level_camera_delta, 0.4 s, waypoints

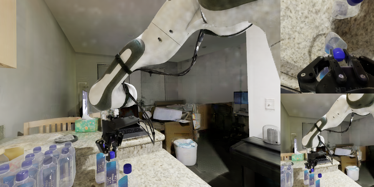R -134 270 508, 1 100 0, -61 0 -79, 31. Camera 434, 0 -1 100, 100 2 0

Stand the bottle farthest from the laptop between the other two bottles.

R504501498500500500469
